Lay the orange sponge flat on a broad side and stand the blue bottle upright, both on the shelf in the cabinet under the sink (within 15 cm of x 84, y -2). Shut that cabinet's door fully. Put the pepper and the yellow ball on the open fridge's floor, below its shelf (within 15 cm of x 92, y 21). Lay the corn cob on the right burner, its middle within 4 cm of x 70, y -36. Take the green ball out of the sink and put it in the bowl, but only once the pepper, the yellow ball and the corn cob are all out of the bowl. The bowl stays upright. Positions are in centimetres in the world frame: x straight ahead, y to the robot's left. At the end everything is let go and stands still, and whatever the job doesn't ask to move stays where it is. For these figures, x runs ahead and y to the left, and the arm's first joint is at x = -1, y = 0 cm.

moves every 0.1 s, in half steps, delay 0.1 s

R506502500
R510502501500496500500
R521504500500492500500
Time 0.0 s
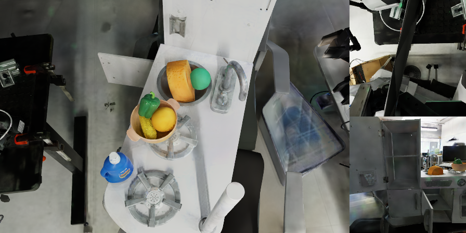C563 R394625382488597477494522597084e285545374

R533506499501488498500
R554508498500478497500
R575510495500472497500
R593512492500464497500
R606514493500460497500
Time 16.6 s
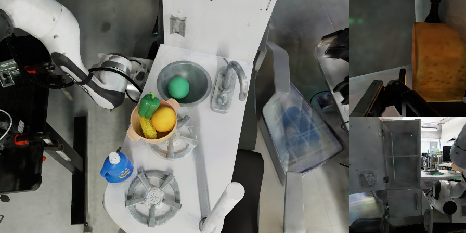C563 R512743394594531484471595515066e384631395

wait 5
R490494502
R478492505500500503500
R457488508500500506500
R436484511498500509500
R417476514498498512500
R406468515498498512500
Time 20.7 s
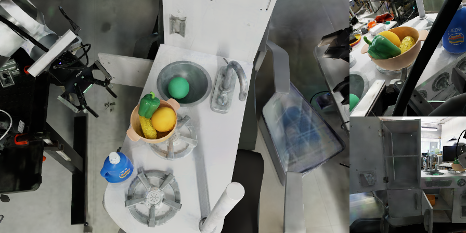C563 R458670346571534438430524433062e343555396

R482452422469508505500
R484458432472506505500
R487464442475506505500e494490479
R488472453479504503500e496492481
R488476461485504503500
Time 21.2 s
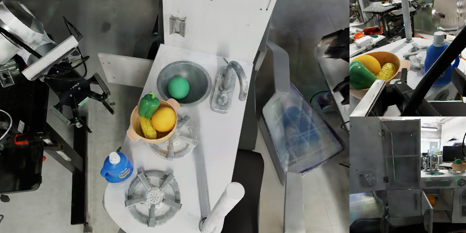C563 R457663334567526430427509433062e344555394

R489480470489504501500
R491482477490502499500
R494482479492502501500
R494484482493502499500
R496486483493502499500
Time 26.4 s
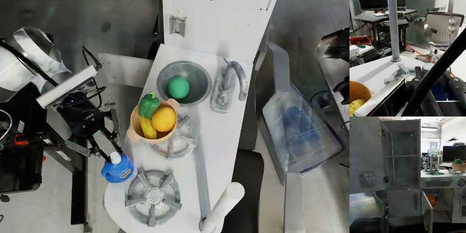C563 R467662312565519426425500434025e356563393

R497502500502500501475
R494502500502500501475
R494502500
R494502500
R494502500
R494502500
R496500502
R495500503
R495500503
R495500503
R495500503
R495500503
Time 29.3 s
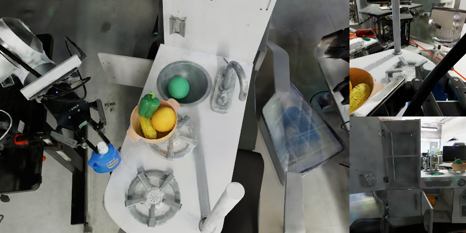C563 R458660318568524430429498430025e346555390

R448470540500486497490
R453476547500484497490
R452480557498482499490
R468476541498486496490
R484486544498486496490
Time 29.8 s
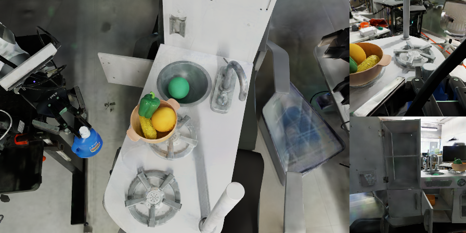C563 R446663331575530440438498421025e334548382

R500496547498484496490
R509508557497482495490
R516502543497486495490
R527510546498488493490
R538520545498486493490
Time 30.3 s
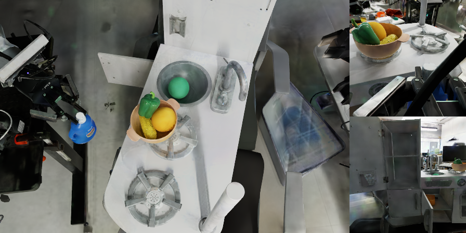C563 R442668342580533450447497415025e332547380

R544532553500484494490
R543526539498488493490e550528558
R549532541498488496490e555534562
R555534544500486497490
R561540549501484496490
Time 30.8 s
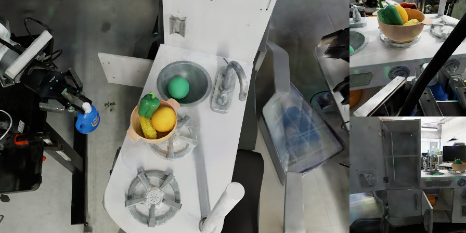C563 R443675353583535458456497410025e336549387

R557532535501488496490
R557538538501488498490
R559544545501488498490
R561550554503484500490
R556540542503488500490
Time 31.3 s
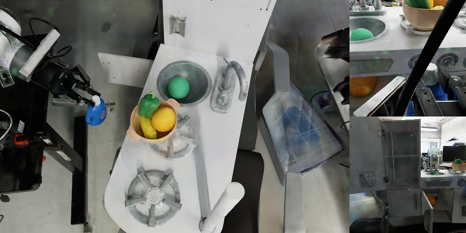C563 R447684364587537468466497406025e342555396

R556548542503488500490
R559552545503488500490
R563562553506486500490
R557548538504490498490
R558556536504490498490e558556528
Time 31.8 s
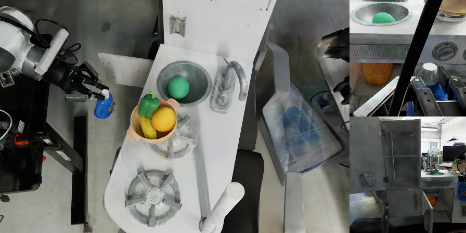C563 R451693375589540477475498403025e348561403

R560564535504490498490e561562528
R563570537504490498490
R567580533504492498490
R568588528504492495490
R567586523504494495490
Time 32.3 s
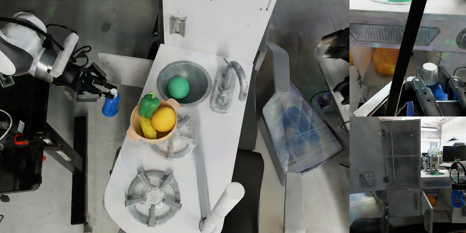C563 R454705381589543482482498402025e356570408

R576588515502496491490
R586588510502496488490
R583574504503498487490
R599560497503500484490
R611544492501504480490
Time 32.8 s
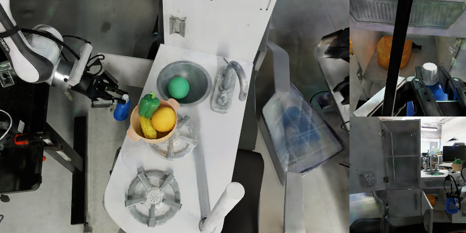C563 R461717384589542485484497401025e364581412

R600528493503504481490
R606522490502508479490
R609520485502510476490
R612522482500512472490
R608526481498512472490
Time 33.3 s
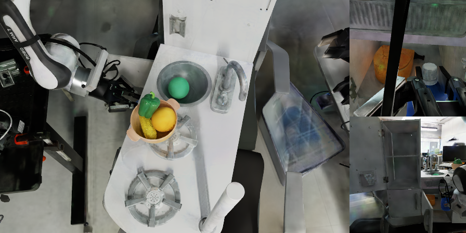C563 R475721382592535483483499402025e370592413

R589528484497510476490
R578528485497508479490
R568526487498508480490e527578496
R563520488499508483490e522570495
R557518488497506485490
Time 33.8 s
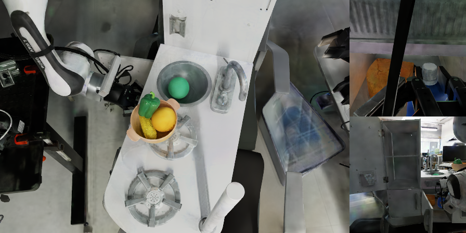C563 R486724380594526479479500402025e374603413

R549512489497504485490
R544512488498504487490
R540512487498504487490
R540514487499504489490
R539516485499504489490
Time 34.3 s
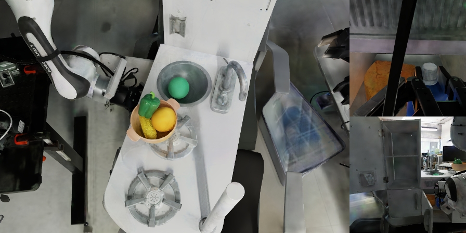C563 R490727380595524479478500402025e376608413

R534514487499504489490
R530510489498504490490
R526506491498504490490
R525502492499504492490
R523502491499504492490
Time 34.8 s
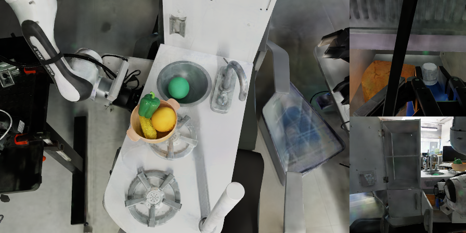C563 R492728379595523479478499402024e376611412

R523502491499506492490
R521504491499504492490
R514504496500502494490
R507506501
hold
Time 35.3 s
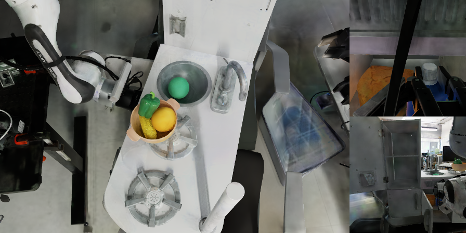C563 R495728378595519477476500403025e377613411

hold
R496502502
R496502502
R496502502
R496502502
R494502500
R494502500
R494502500
R494502500
R494502500502500501520
R494502500502500501520
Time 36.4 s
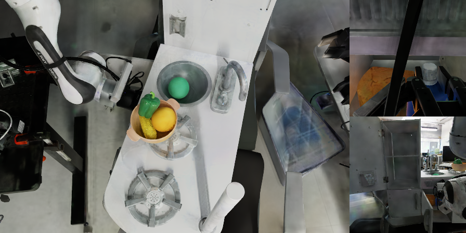C563 R495728378595519477476500403024e377614411

R494502500502500501520
R498496499500500500512
R500496497
R500494497
R500494497
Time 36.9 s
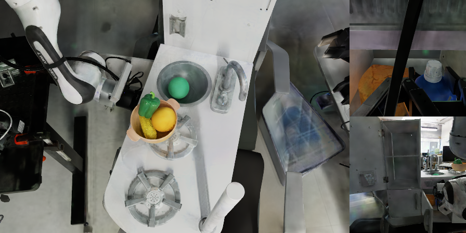C563 R494729379595519477476500403043e377614411

R500494497
R501494498
R501494498
R501494498
R503494500
R503492500
R490490502500498503500
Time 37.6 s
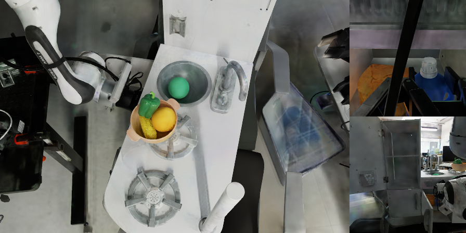C563 R494729378595519476476500403043e377613411

R476488506500498506500
R450482516502494513500
R431476526504492519500
R412470533508492525500
R402464532510496529500
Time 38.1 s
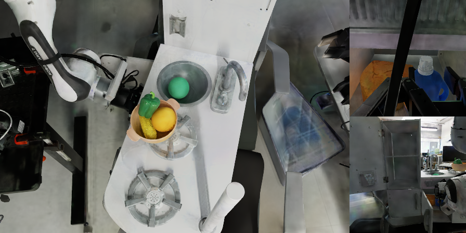C563 R487727380594525479478499402043e375606412

R400460531510498532500
R402454535514504530495
R408448540516508527495
R412446546519512524500
R433456535514510517500
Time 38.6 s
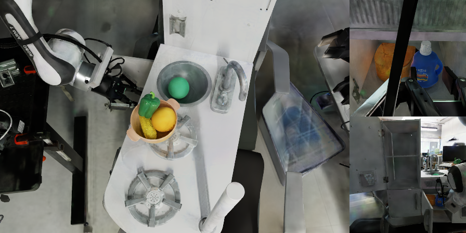C563 R471721387588543480477502403038e368589413

R444448544519522508489
R452442554523532504489
R458436569527540502481
R462430583530542499489
R467432585531544497481
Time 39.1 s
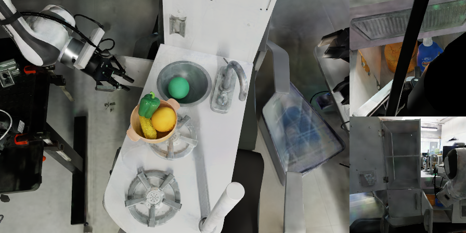C563 R463712396583549472461514409022e360578413

R470436582531546497490
R474448583531546497486
R480458585533544499494
R490474562523530498495
R503482565521530497500
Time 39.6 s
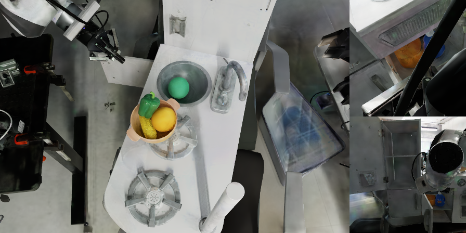C563 R458702412574555460438532428002e351570415

R512488570521536494500
R516492558515530494500
R522498573517530496490
R524506580519534496498
R524510565514530496498
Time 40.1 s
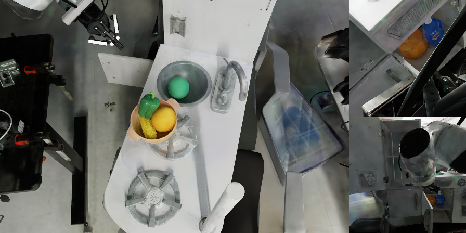C563 R456699425566560455425543449000e350570416

R527524564517534496500
R526540562519538496500
R527564549525544495500
R526580540528548495500
R523594519526546494500
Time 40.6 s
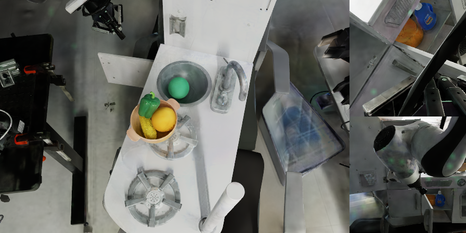C563 R457701435557566451418549470000e352574418

R522594505522540492500
R520586498519534493500
R517568501514526493500
R516556506512522495500
R515550510512520495500
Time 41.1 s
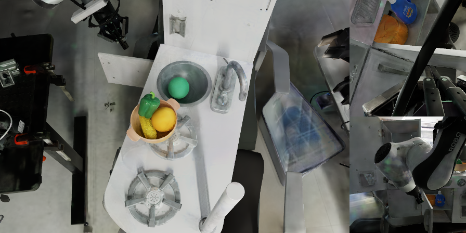C563 R458714433548571448416553494000e358582420

R512546510513518498500
R512544510511516496500
R514544509511514496500
R514538512508510496500
R514538512510510498500
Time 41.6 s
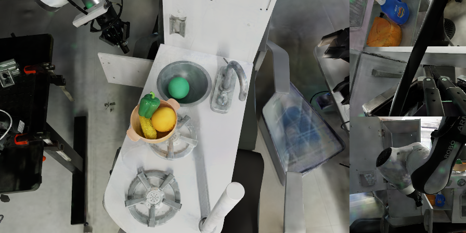C563 R458718433545572447416554503000e360585420

R512540513510510498500
R512538513510510498500
R514534512507508498500
R512530513507506498500
R512528513507504498500
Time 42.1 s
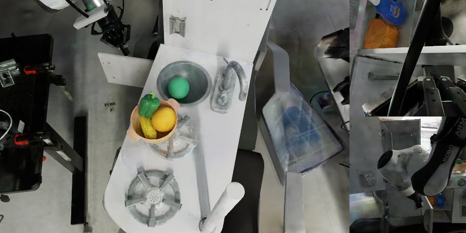C563 R458720432544573448416555506000e361587420

R511526515506504500500
R512524513506504500500
R511522512
R509516508
R506510505
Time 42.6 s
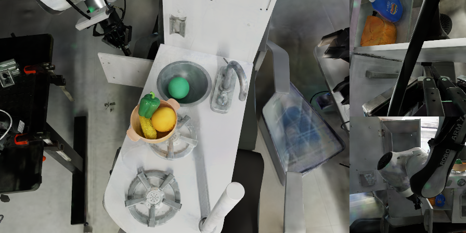C563 R459723434543574449417555509000e362589420

R503502503
hold
R498494499
R497494497
R497496497
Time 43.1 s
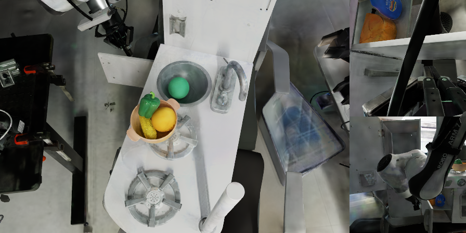C563 R460723434543574449417555510000e363590420

R497496497
R497496497
R497496497
R496496499
R496496499
R493496484501502498500
R490496471504506495500
R487496444508512491500
R485494422513516488500
R486492405518522481500
R487492395522528477500
R492490391525532477500
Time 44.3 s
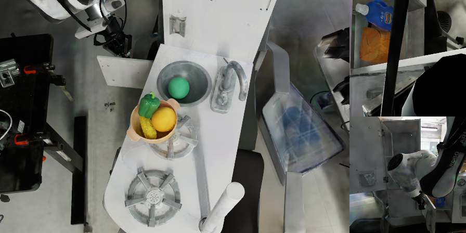C563 R459724423542576450424559525000e363587418

R498490391526534475500
R508490397526534475500
R517490402526534475500
R529492407526536475500
R538492412528536476500
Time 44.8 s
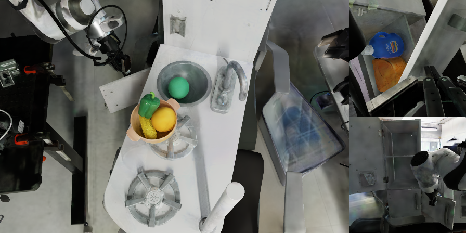C563 R461724406543578453440563550000e365584413

R548494418528536476500
R554498427525532477500
R545500447517524483500
R549504460514520483500
R550506472512518486500
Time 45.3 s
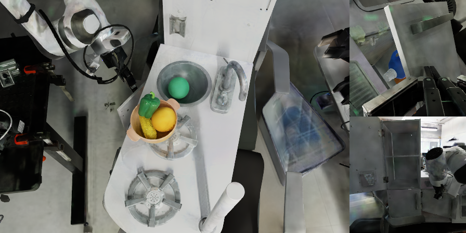C563 R469722392542580457463558572000e369584407

R551508477512516486500
R548510480510514488500
R544512485509512489500
R539512488506510492500
R536512491502506494500
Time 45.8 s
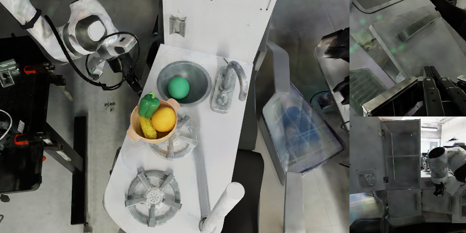C563 R474721388543580459473555579000e371586404

R534512494
R528512498
R528512498
R528512498
R525510498
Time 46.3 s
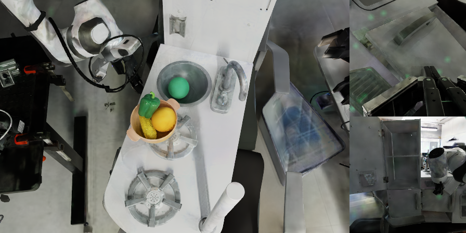C563 R477722387543580459477554581000e372587403

R521510500
R518510500
R514510502
R513510500
R511510499
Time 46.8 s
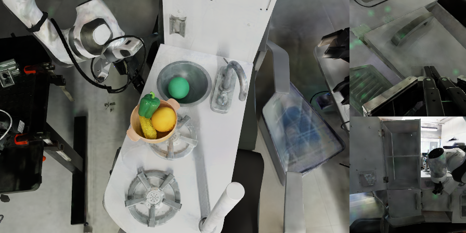C563 R479722387544580459477554581000e373589403

R510506498
R508502496
R508498496
R507494495
R508492494
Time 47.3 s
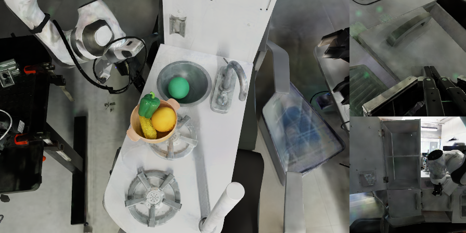C563 R479724387543580459475554580000e374590403

R508492494
R508492494
R508492494
R508492494
R508492494
R497486495503502500500
R485478496506506500500
R460458498510510501500
R436438498517516501500
R413402495526524504514
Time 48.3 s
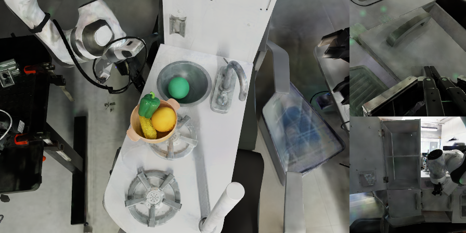C563 R479722387543581459478553582000e372587401

R391374492532530506510
R398398497528524508525
R404384487528524510516
R410376479529524512515
R420360471531528513523
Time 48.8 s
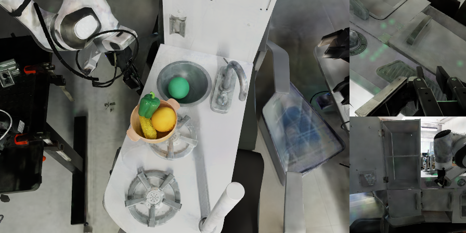C563 R473705384537586466491540591024e365572392

R423344464534528513517
R430340462533528510530
R434342460533528507522
R449354452530528499523
R464366446528528495515
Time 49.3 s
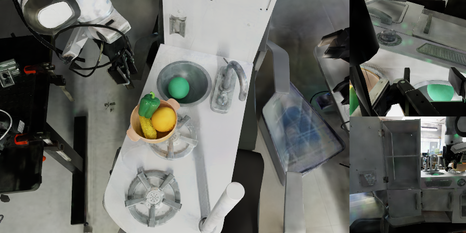C563 R471672373529594479511518598062e351556377

R487388434523526488510
R508408428520526483500
R519432435514522480500
R529448444511520481500
R525466464510514482500
